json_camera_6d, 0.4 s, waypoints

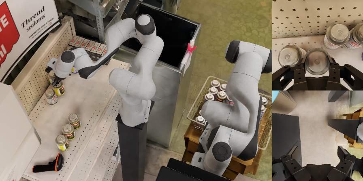R 306 396 1485, 0 55 84, 39 -77 50, 85. L -471 -50 2020, -37 38 85, 42 -75 52, 40. Camera 1762, 0 -56 -83
{"right": {"position": [0.306, 0.396, 1.485], "rotation": [-0.921, -0.328, 0.211, 0.390, -0.771, 0.503], "gripper": 0.085}, "left": {"position": [-0.471, -0.050, 2.020], "rotation": [-0.832, -0.543, -0.118, 0.416, -0.749, 0.515], "gripper": 0.040}}

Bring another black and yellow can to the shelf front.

{"right": {"position": [0.306, 0.396, 1.485], "rotation": [-0.921, -0.328, 0.211, 0.390, -0.771, 0.503], "gripper": 0.085}, "left": {"position": [-0.400, -0.009, 1.974], "rotation": [-0.561, -0.825, 0.068, 0.790, -0.509, 0.342], "gripper": 0.026}}
